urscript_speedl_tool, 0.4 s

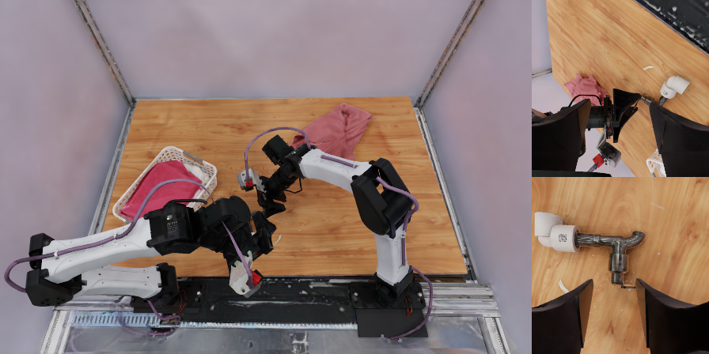R -21 891 427, -64 71 -30, -33 9 94, 53. L -21 736 271, 67 74 3, -69 63 -35, 74. Camera 953, -1 86 52, 100 1 0

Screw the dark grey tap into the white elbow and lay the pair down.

speedl(in_tool([-0.002, 0.006, 0.003, -0.02, 0.01, -0.01]), a=5) # right
rq_move(98) # right
speedl(in_tool([0.001, 0.000, 0.000, 0.00, 0.01, 0.00]), a=5) # left
rq_move(38) # left
